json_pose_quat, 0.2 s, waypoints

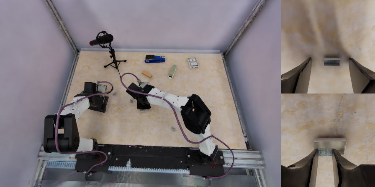R 272 37 35, 34 -1 -94, 1 -100 1, 24. L 263 315 16, 33 -7 -94, -22 -98 -1, 61. Camera -88 31 913, 46 3 -89, 4 -100 -1
{"right": {"position": [0.272, 0.037, 0.035], "rotation": [0.005, 0.985, 0.005, 0.172], "gripper": 0.024}, "left": {"position": [0.263, 0.315, 0.016], "rotation": [0.016, 0.979, -0.107, 0.171], "gripper": 0.061}}

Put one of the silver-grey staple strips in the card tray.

{"right": {"position": [0.272, 0.039, 0.037], "rotation": [0.003, 0.986, 0.006, 0.169], "gripper": 0.019}, "left": {"position": [0.262, 0.315, 0.016], "rotation": [0.016, 0.979, -0.107, 0.170], "gripper": 0.060}}
